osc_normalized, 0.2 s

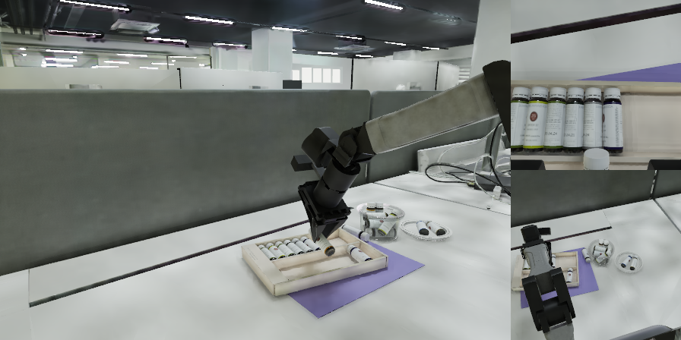R 601 16 72, 58 -13 -80, -23 -97 0, 20. Camera 138 518 377, 80 -57 -22, -58 -81 -1

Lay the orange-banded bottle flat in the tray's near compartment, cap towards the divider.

[0.000, 0.000, 0.000, 0.000, 0.000, 0.000, 1.00]
